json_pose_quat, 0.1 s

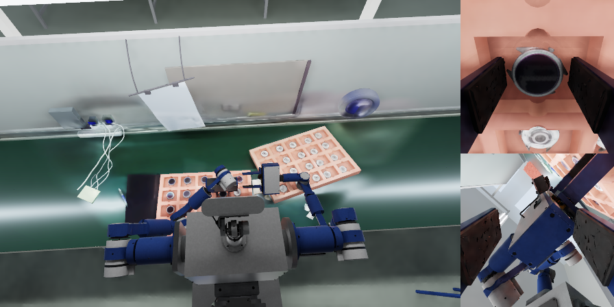R 374 -77 144, 0 100 0, -71 0 -71, 61. L 357 40 33, 6 0 -100, -2 -100 0, 53. Camera -169 10 1285, 53 -2 -85, -6 -100 -2
{"right": {"position": [0.374, -0.077, 0.144], "rotation": [0.654, -0.653, 0.271, 0.270], "gripper": 0.061}, "left": {"position": [0.357, 0.040, 0.033], "rotation": [0.001, 0.999, -0.011, 0.030], "gripper": 0.053}}

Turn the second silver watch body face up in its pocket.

{"right": {"gripper": 0.062}, "left": {"position": [0.357, 0.041, 0.038], "gripper": 0.052}}
